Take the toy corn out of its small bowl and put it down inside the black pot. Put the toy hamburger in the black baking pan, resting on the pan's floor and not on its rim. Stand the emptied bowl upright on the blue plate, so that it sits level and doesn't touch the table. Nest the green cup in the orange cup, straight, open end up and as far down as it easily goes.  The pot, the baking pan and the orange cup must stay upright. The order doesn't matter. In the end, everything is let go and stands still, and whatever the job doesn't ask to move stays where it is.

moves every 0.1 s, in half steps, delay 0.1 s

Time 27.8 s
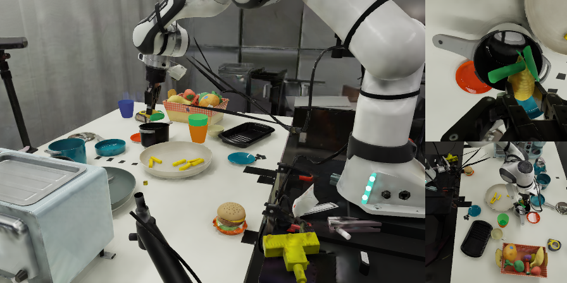C522 R447592538481598498490496401031e536485457

R491500513507502499490
R492500512507502499490
R493500510507502499490
R495500506
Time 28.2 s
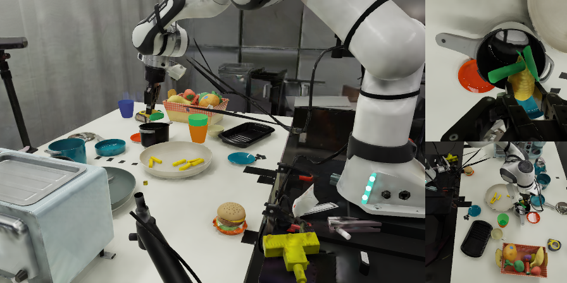C522 R446592539481598500489498401031e536486457

R496500503
hold
hold
hold
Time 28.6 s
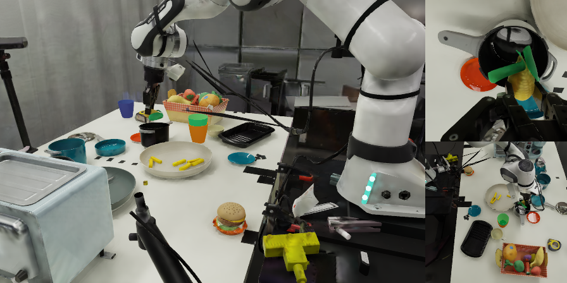C522 R445592540482598502488500401031e535486457

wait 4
R503506504
R506512510
R506540510
R504566509
R502580505
R495572504
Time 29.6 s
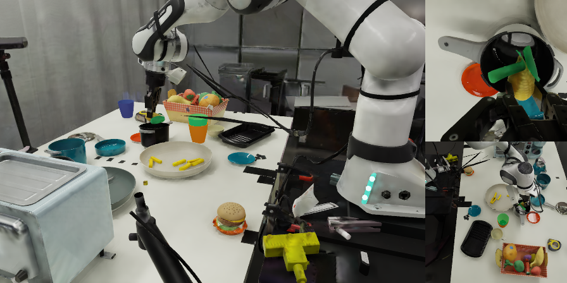C522 R447597540483598503488501401031e534489458

R494560504
R492546503497498505490
R492538503496498507490
R492532503496498507490
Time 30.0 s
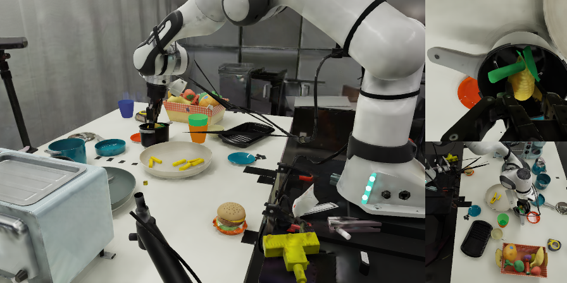C522 R448607541484599504488502401031e533494459

R492526503495498506490
R492522503495498506490
R490520502495498506490
R491518500496498507490
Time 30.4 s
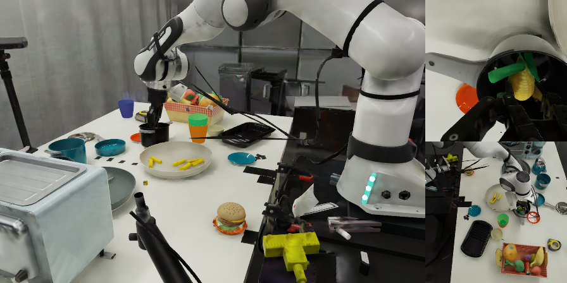C522 R448611541484599504488502401031e532497460

R491520500496498507490
R492516498496498507490
R492510498495498506490
R492504498495498506490
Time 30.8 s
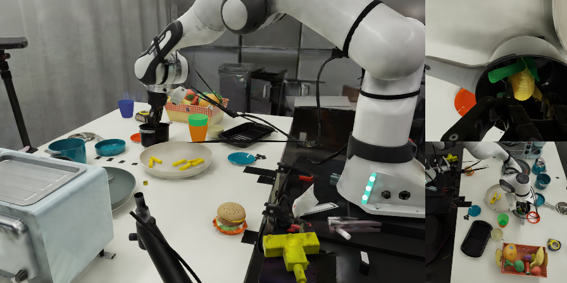C522 R448614541484599504488502401031e532499460

R491500500495498506490
R492500498495498506490
R493500496495498506490
R495500497495498504490
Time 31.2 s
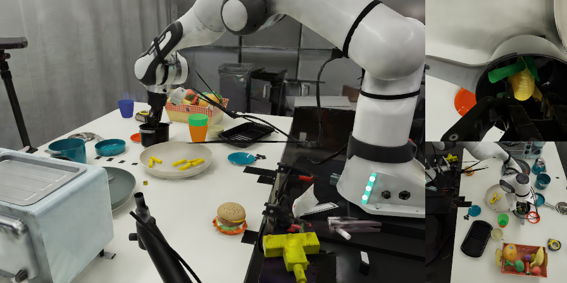C522 R447614541483599504488502401031e532499461

hold
hold
hold
hold
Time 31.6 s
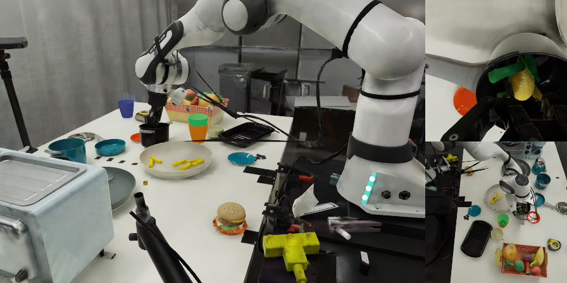C522 R447614541481598503488500401031e533500461

hold
hold
hold
R503500499498500499515
R503498499498500499515
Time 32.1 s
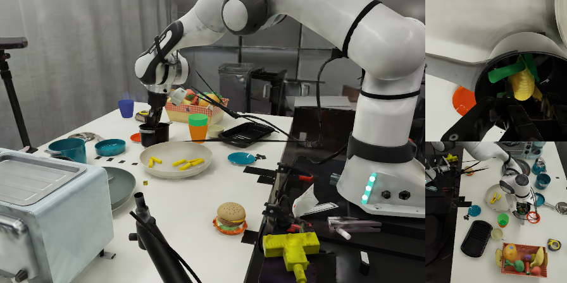C522 R446614541481598502488500401031e533500461

R503498499500500500515
R502500501500500500509
hold
hold
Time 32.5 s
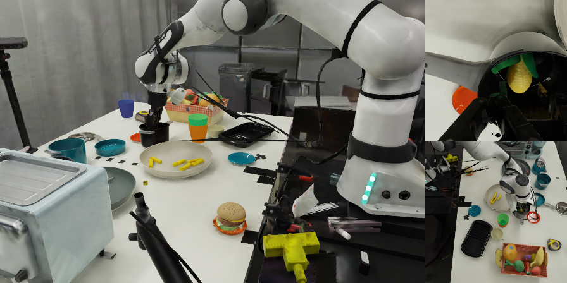C522 R447614541481598502488500401046e533500461

R503470499
R503442499
R503410499
R506388496
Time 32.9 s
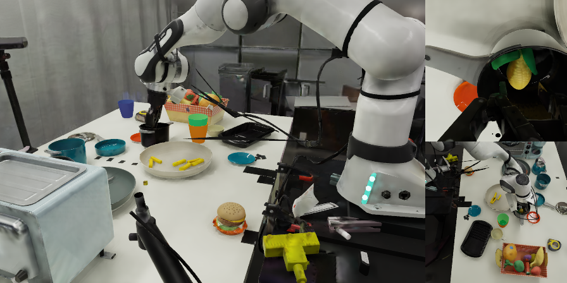C522 R446612542480598502488500401046e533498461

R524408467498504495505
R544436437497510492505
R562466410497514487500
R558482417497514487500
